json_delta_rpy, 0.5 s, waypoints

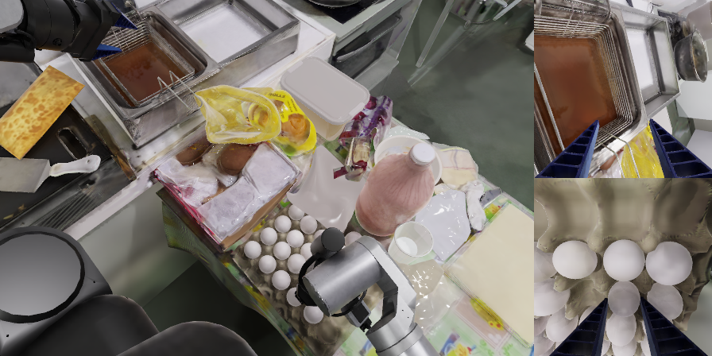R 336 41 44, 7 9 -99, -100 2 -7, 42. L 351 653 338, 71 26 -66, 71 -27 65, 64. Camera 153 -3 821, 33 35 -88, 73 -69 0

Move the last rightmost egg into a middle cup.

{"right": {"position": {"x": -0.5, "y": -0.7, "z": 23.9}, "rotation": {"roll": 0.0, "pitch": 0.1, "yaw": 0.0}, "grip": 0.45}, "left": {"position": {"x": 0.0, "y": 0.3, "z": 0.2}}}
